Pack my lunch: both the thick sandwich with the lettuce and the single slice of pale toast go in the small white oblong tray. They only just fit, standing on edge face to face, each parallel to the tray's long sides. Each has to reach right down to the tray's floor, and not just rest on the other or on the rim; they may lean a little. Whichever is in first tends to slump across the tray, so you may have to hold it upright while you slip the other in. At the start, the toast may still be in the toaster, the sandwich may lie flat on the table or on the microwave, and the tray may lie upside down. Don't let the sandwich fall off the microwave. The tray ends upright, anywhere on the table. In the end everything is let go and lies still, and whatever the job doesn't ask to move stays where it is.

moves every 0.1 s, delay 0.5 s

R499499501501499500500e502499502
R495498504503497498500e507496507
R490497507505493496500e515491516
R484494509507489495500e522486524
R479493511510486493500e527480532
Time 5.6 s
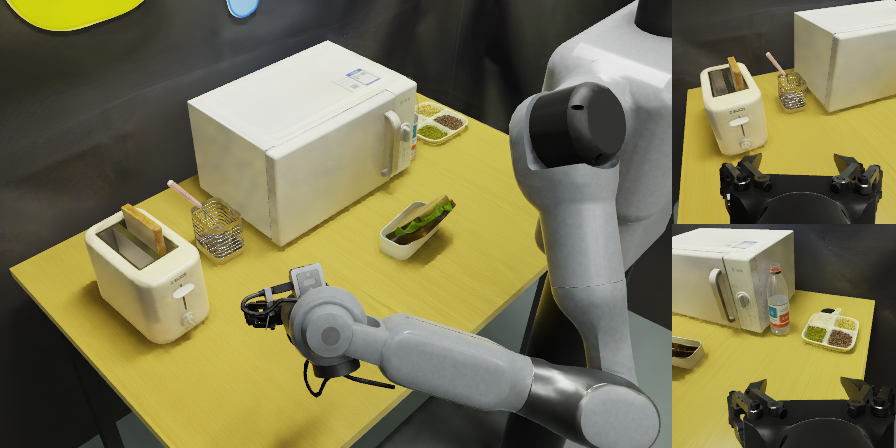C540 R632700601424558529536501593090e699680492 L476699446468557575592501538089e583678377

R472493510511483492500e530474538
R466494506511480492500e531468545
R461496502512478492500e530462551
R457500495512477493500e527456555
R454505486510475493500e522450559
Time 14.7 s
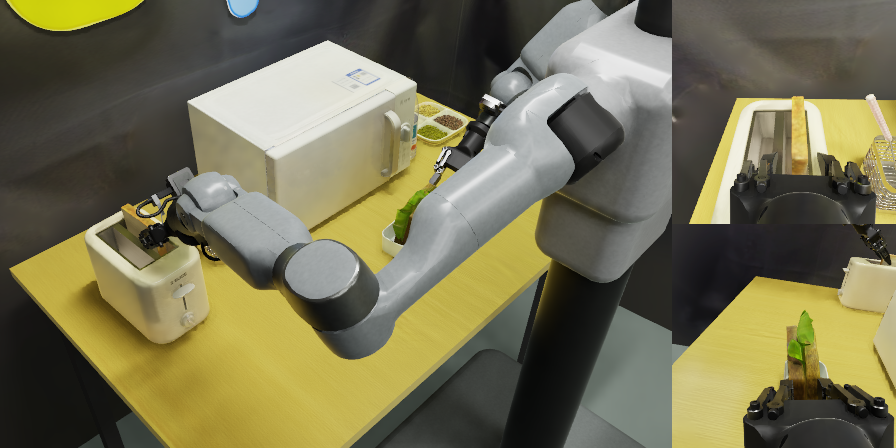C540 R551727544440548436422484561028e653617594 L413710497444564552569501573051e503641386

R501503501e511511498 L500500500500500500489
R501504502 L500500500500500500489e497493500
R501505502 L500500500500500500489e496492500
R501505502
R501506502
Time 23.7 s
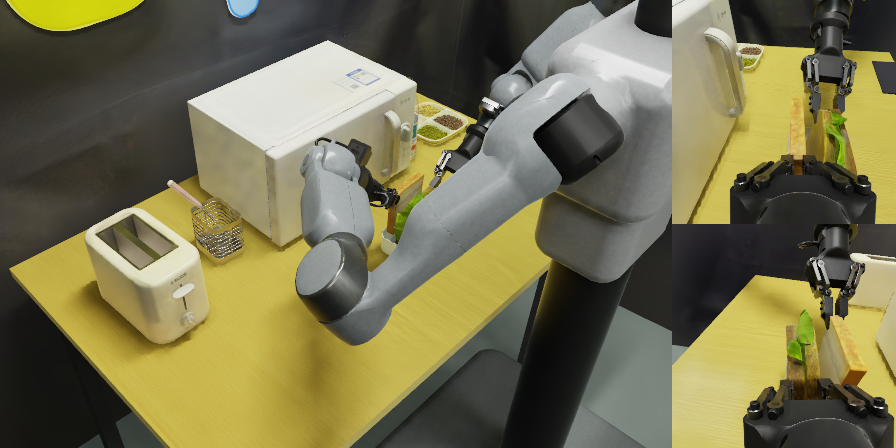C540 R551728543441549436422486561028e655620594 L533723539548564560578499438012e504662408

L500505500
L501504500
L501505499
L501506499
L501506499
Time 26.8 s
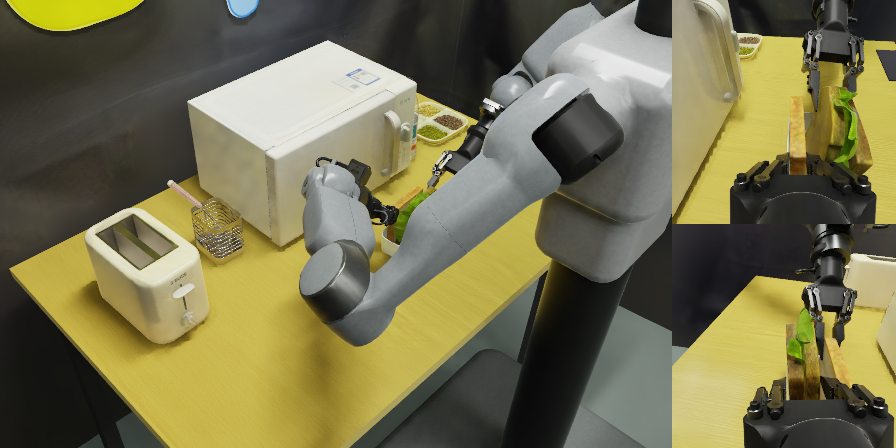C540 R552729543441548436422486561047e656620594 L534734539548564560578499438024e505663409

hold
R508493509 L492490491
R517486519 L485481482
R513490517 L488485488
R515485520 L489480487
R522477523e537493492 L485470479
R526469534e546491489 L474463473
R527464535 L476459473
R515478523 L486475485e501488485
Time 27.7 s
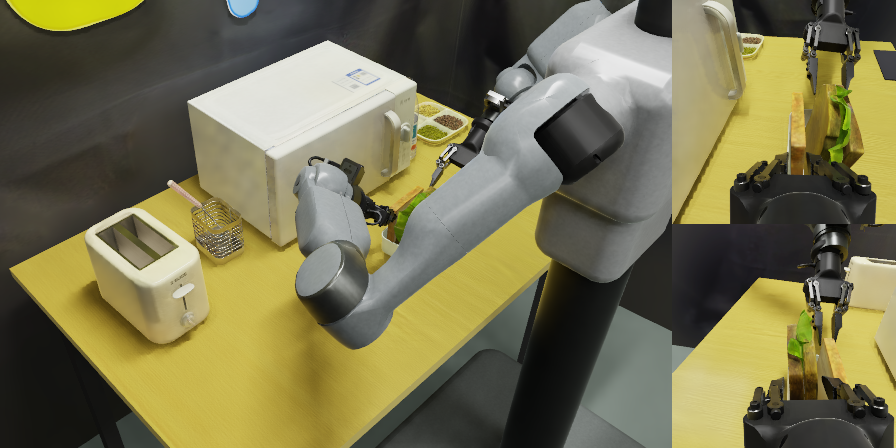C540 R555725547441548435422486561048e660618593 L530730535548564560579499438024e504660405

R502492511 L496492498e503501497
R500499501 L505500501
hold
hold
hold
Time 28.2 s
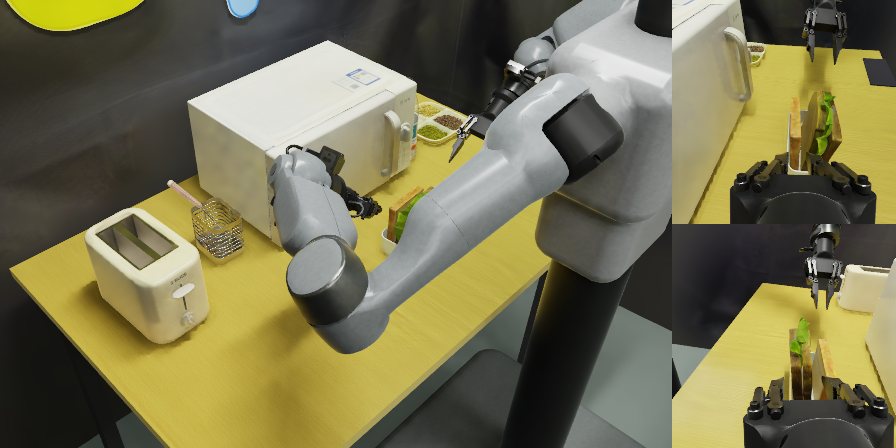C540 R567712560441548435422486561048e675613590 L519714523548564560579500438024e502649395

hold
hold
hold
hold
hold
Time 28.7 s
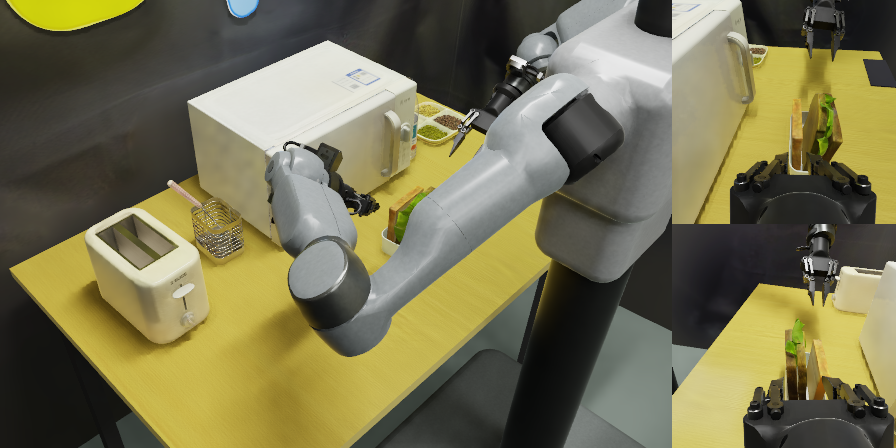C540 R567712560441548435422486561048e677613589 L520714523548564560578499438024e502649394

hold
hold
hold
hold
hold
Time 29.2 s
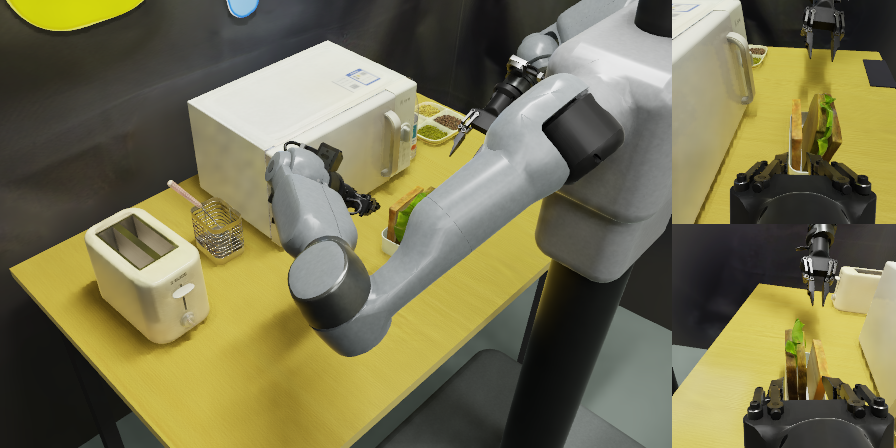C540 R567712560441548436422486561048e677613589 L520714523548564560578499438024e502650394

done
